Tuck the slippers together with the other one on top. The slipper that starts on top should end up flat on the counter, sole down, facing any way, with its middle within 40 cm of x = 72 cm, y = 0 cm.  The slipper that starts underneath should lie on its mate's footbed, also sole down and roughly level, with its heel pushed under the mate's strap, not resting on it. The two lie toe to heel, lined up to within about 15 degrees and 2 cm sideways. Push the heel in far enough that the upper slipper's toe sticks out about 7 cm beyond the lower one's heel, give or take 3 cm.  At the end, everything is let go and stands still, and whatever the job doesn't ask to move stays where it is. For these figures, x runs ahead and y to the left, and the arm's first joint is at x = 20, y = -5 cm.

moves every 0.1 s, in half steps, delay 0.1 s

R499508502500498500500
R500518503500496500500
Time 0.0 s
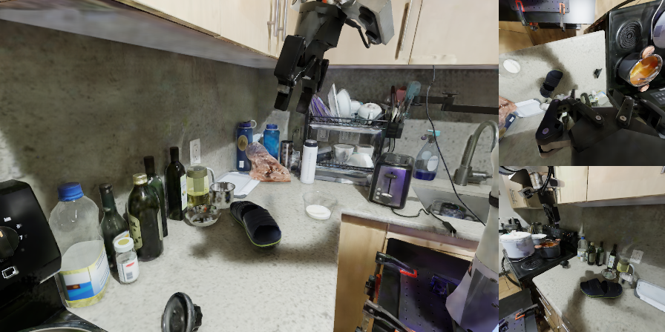C518 R517513361477597500445487418088e648451329

R499544509501490498500
R497564515502484497500
R494596525504476498500
R493616534505470496500
R495634545505466496500
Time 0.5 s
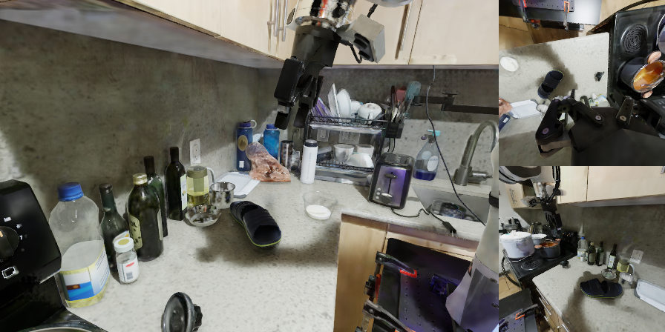C518 R517525363480598499452489413088e644450330

R495640553506462495500
R495640560507460493500
R493638566507458493500
R490632571507456493500
R488628577507456493500
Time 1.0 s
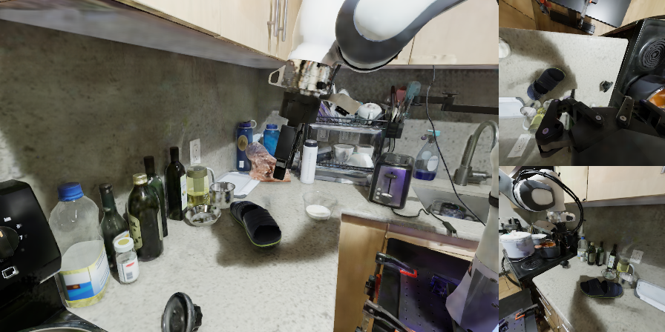C518 R517551373485599497473493404088e633448337

R486622586509454494500
R485616592510454492500
R484610599510454492500
R481604607509452491500
R479594617509452491500
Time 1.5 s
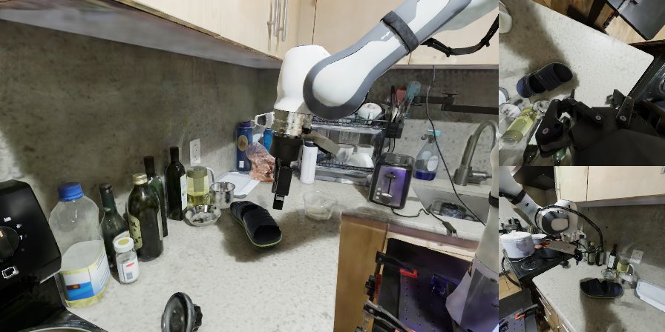C518 R517573388490599497499497400088e616448348

R477588628509452491500
R475580634510454492500
R474574635510454492500
R474562624509458494500
R475552612507462493500
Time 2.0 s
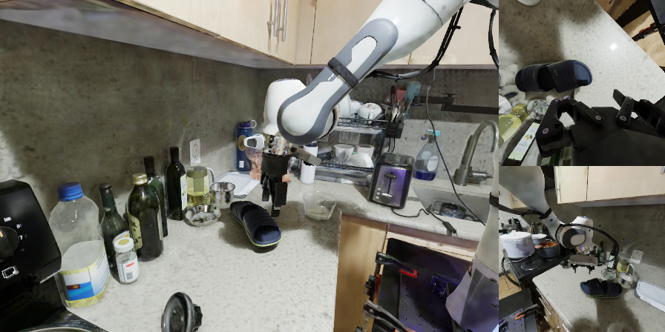C518 R516588409496600499526500404088e600453358

R477538592506470495500
R481526577507476497500
R484514557507482497500
R488508545506486499500
R490500532504490498500
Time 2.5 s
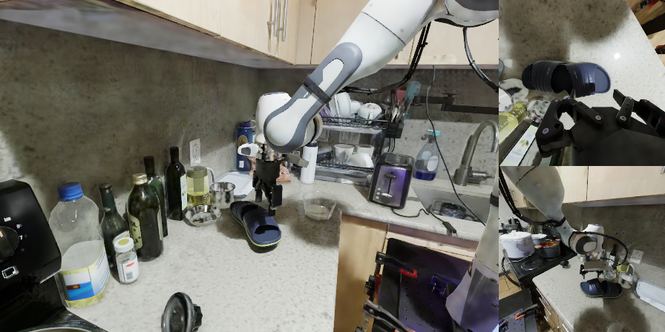C518 R514594421498600500539501408088e592458365

R493498524503492500500
R495496518503494500500
R497494518
R499494516
R499494516
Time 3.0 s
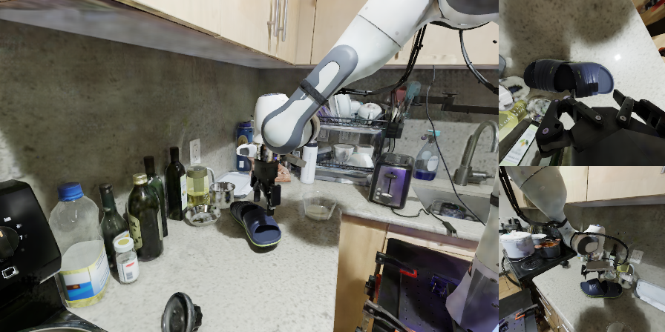C518 R513594422498600501541501409088e591459366

R498496513
R500498507
hold
hold
hold
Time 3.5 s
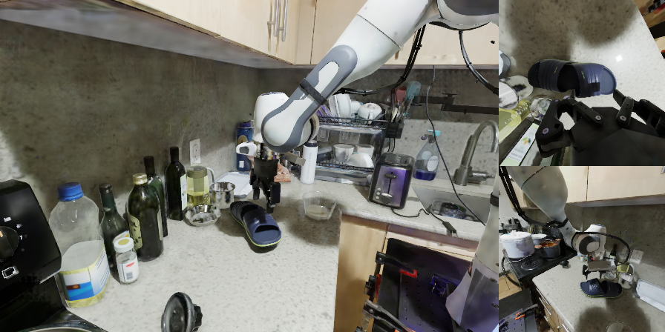C518 R513594424498600502542503409088e591459366

hold
hold
hold
R500508497
R498518499
R498542499500502500500
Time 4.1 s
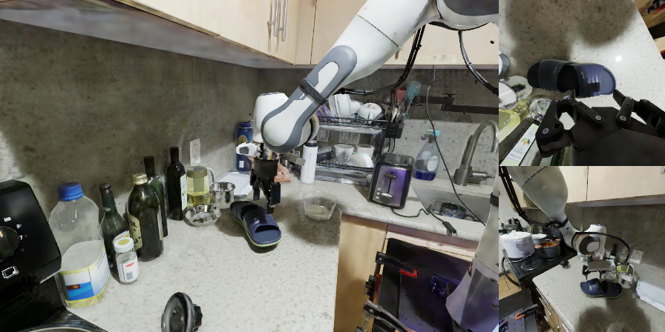C518 R513594424499600502542502409088e590460367

R494562501
R492570504
R489570505
R488554506
R488540506502504504500
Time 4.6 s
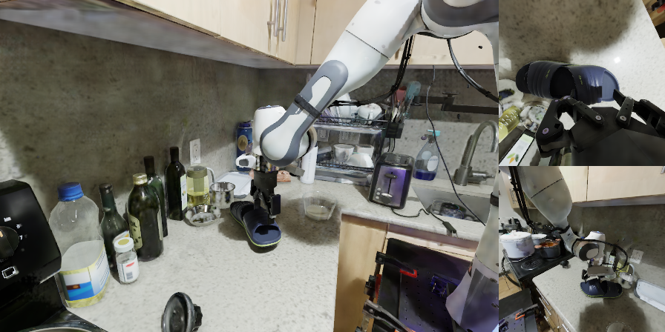C518 R514605423501600501542500409088e586463369

R488520506504504505500
R488508506504504505500
R489502505504504505460
R489498505504504505460
R492498504504504505460
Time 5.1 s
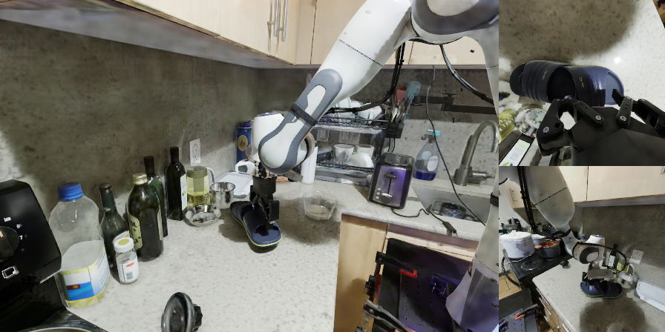C518 R513607423501600501542500409075e583465371

R492498504502504504460
R494498501502504504460
R498500499500502503460
R498500499500502503460
R498500499500502503460
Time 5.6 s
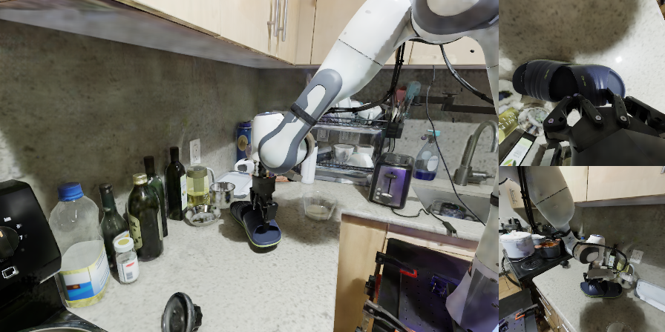C518 R512607424500600502542501409054e583465371

R504498491499502502460
R510498482
R525494464496498499490
R539490444492494497490
R553486420491494496490
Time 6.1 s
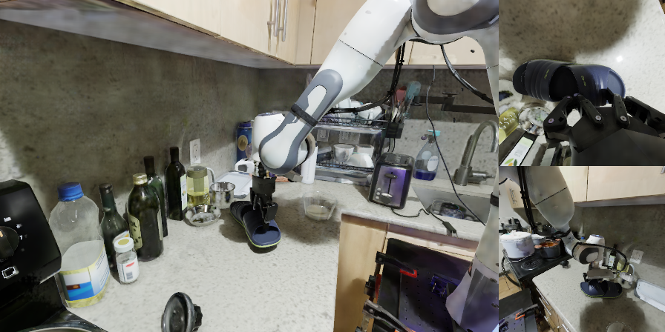C518 R513607423499600502542502409054e585464370

R567484401489492495490
R575480386492492494490
R579476380493494495490
R581466371498496499490
R579456363502500501490
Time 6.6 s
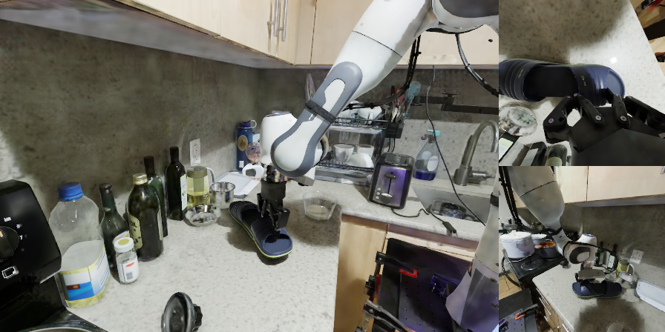C518 R521606407502600498545497411054e591458364

R560454352506506502490
R541454348509512504490
R512462343509520504490
R491474342508526503490
R479484349506528502490
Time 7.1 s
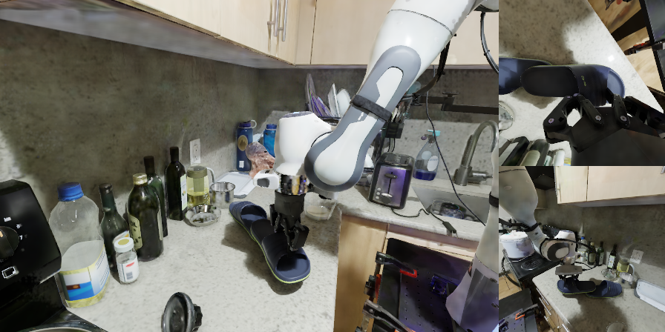C518 R525602379501600501537501407054e598453354

R472492356506530502490
R477512384506526502490
R479528407504522501490
R491546447503514500490
R496556475501508498490
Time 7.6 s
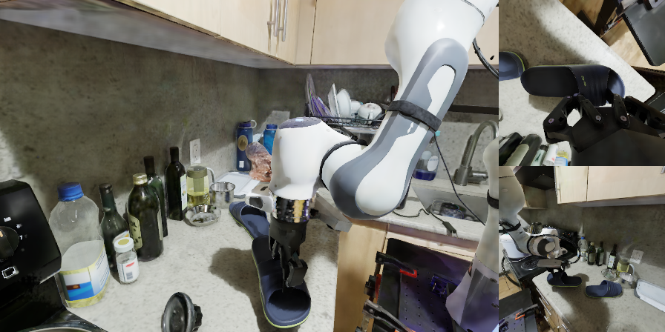C518 R520603356499600504524504403054e597452349

R498552496
R497542505
R494526508
R493512507
R493504507
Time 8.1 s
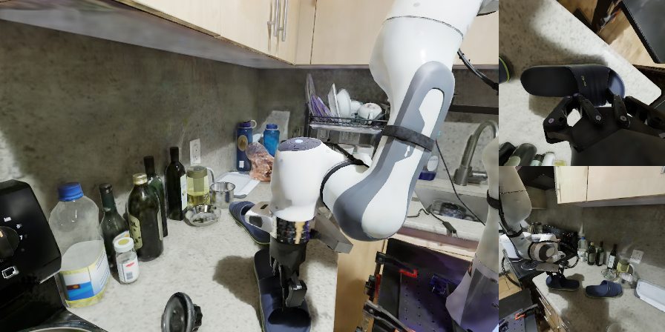C518 R520611354500600503521503402054e590455350

R495500507
R497498508
R498498506
R498500506
hold
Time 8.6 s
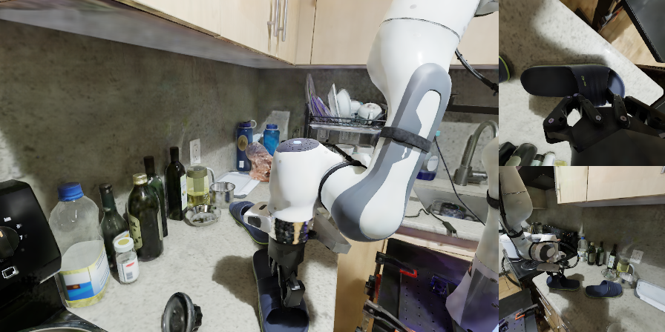C518 R519611354500600504521504402054e590456350

hold
hold
hold
R503500500501502498535
R503502500501502498535
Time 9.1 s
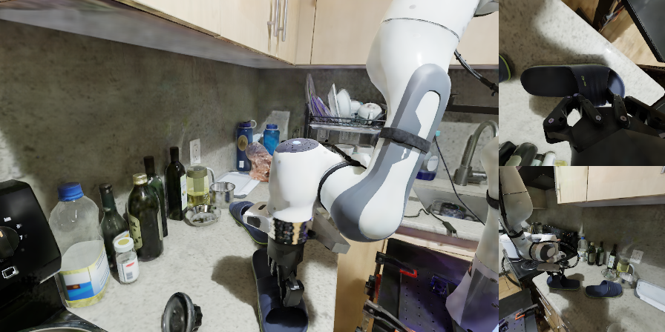C518 R519611355500600504521504402054e589456350

R503490500500500500535
R503480500500500500526
R503450500498500499517
R504420498498500499508
R503398510
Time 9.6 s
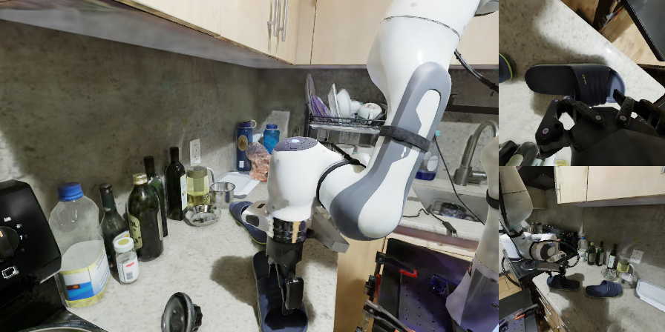C518 R518608355500600505520504402088e592455349

R503386524497496500500
R501404564493494500500
R497426598491492499500
R490458632487490498500
R483484654485490497500
